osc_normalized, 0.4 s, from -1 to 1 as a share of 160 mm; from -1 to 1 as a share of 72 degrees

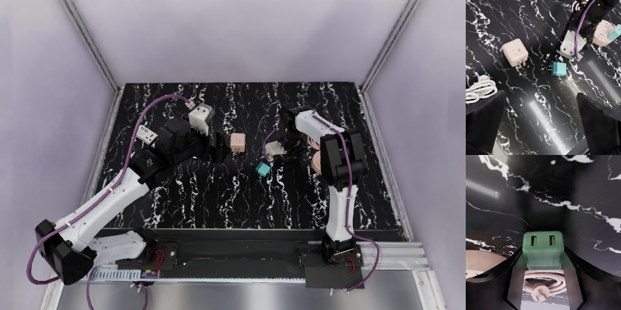R 391 -226 23, -1 0 -100, 87 50 -1, 41. L 275 65 267, 68 -59 -43, -56 -80 21, 86. Camera -161 1 955, 50 2 -87, 1 -100 -2

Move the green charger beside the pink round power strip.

[0.000, 0.001, -0.002, 0.001, -0.001, 0.000, 0.42, 0.000, 0.000, 0.000, 0.000, 0.000, 0.000, -1.00]
